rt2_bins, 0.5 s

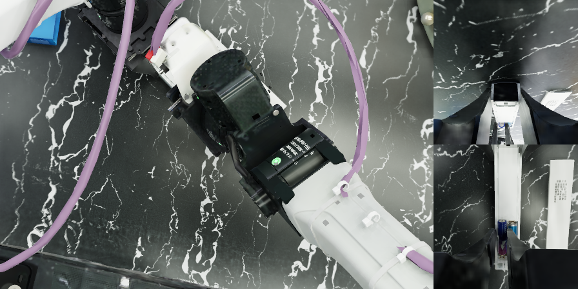R 280 37 39, 36 55 -75, 84 -55 0, 14. L 338 115 15, -7 -11 -99, 84 -55 0, 28. Camera 143 -9 767, 13 3 -99, 22 -98 0

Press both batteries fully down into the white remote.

0 128 128 128 127 127 128 214 128 128 128 129 128 128 205
